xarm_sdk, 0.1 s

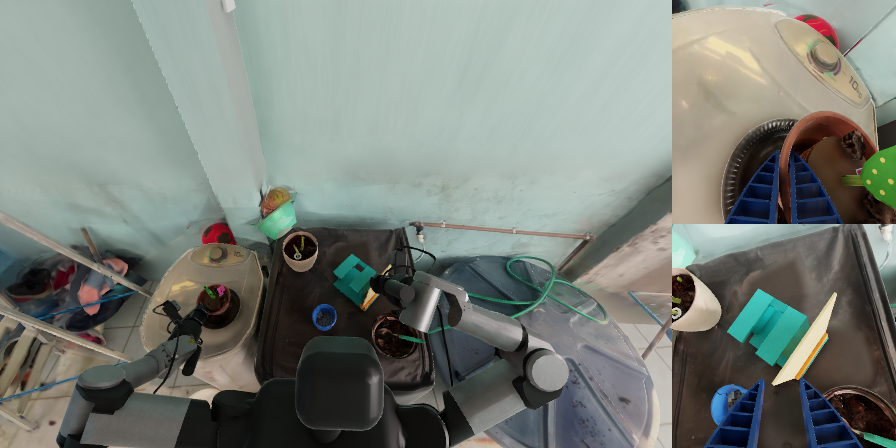R 391 -164 287, 62 15 -77, -5 -97 -24, 30. L 403 528 38, 82 23 -52, 51 -71 48, 8. Camera -51 -15 1063, 67 0 -75, 2 -100 1
right.set_servo_cartesian([391.1, -164.4, 287.1, -162.8, -36.6, -13.6])
right.set_gripper_position(251)
left.set_servo_cartesian([402.8, 527.9, 38.3, 137.1, -44.6, 68.5])
left.set_gripper_position(66)

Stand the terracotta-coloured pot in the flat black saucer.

right.set_servo_cartesian([391.0, -164.3, 287.1, -162.7, -36.6, -13.7])
right.set_gripper_position(260)
left.set_servo_cartesian([401.2, 529.3, 35.7, 137.5, -44.6, 68.2])
left.set_gripper_position(0)
